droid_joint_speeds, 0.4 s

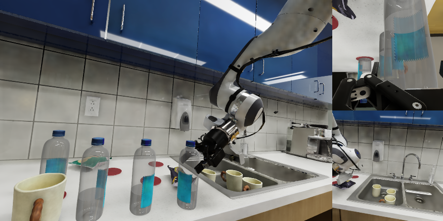R joints -116 3 118 -149 68 124 -142, 407 185 125, 1 80 -60, -100 1 0, 87. Camera 32 441 271, 91 -40 6, -40 -91 8

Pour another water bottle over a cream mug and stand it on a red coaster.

[0.01, 0.02, -0.01, -0.01, -0.01, 0.01, 0.00, 0.51]
